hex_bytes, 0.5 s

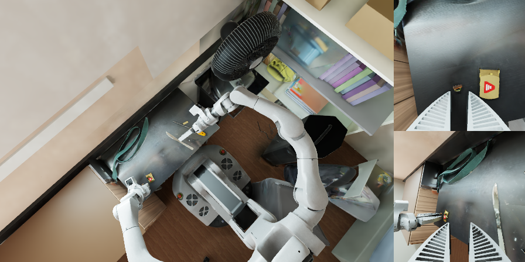R -84 1148 211, -70 59 -41, 33 78 53, 33. L -319 1281 -64, -9 98 15, 85 -1 53, 27. Camera 1300, 0 98 21, 100 0 0

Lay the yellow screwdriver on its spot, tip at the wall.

800800800800800800B7D8327FA705800800800C1D
